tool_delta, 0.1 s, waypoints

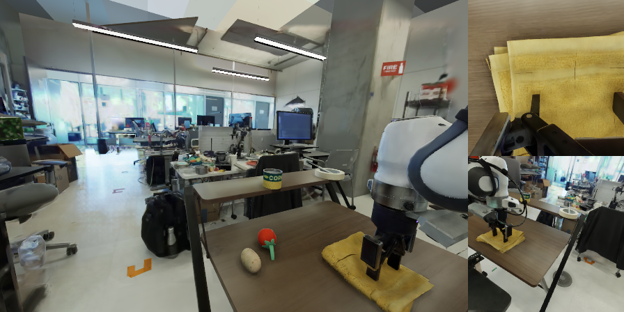R 356 324 350, 2 100 0, -92 2 -38, 77. Camera 340, 1 18 98, 100 -3 0

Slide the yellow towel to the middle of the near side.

R508443513498499493499
